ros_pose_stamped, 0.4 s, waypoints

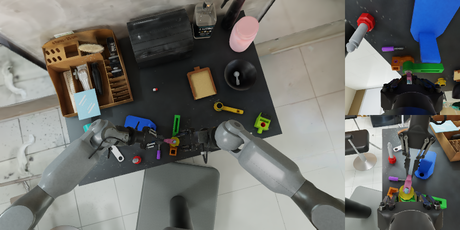R 437 94 88, -15 55 -82, 96 27 0, 41. L 433 145 96, 1 -72 -69, 100 2 0, 14. Camera 421 114 1150, 12 1 -99, 14 -99 1
right_pose: {position: {x: 0.4366, y: 0.0941, z: 0.0880}, orientation: {x: -0.577, y: -0.759, z: -0.183, w: 0.238}}
right_gripper: {position: 0.0414}
left_pose: {position: {x: 0.4334, y: 0.1453, z: 0.0960}, orientation: {x: 0.644, y: 0.657, z: -0.273, w: 0.279}}
left_gripper: {position: 0.0136}

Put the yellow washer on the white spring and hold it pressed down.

right_pose: {position: {x: 0.4335, y: 0.0907, z: 0.0821}, orientation: {x: -0.580, y: -0.759, z: -0.180, w: 0.234}}
right_gripper: {position: 0.0276}
left_pose: {position: {x: 0.4339, y: 0.1386, z: 0.0959}, orientation: {x: 0.645, y: 0.657, z: -0.273, w: 0.279}}
left_gripper: {position: 0.0000}
